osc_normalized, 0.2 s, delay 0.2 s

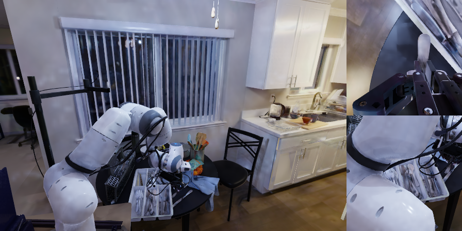R 438 404 121, 2 1 -100, -65 76 -1, 12. Camera 238 -502 926, 18 94 -29, 98 -19 0

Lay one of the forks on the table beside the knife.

[0.046, 0.001, -0.145, 0.006, -0.009, -0.002, 0.99]
